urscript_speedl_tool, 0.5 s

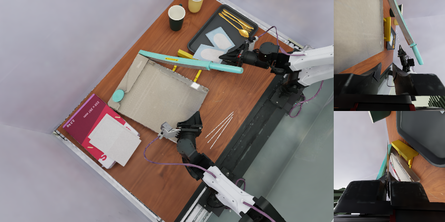R 257 815 444, -83 32 45, 18 93 -31, 2. L 118 816 165, -2 31 95, 13 -94 31, 33. Camera 954, 0 97 22, 100 0 0

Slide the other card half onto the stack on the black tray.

speedl(in_tool([0.130, -0.012, 0.026, 0.02, 0.45, 0.05]), a=5) # right
rq_move(255) # right
speedl(in_tool([0.031, -0.006, -0.029, 0.05, 0.17, 0.42]), a=5) # left
rq_move(139) # left
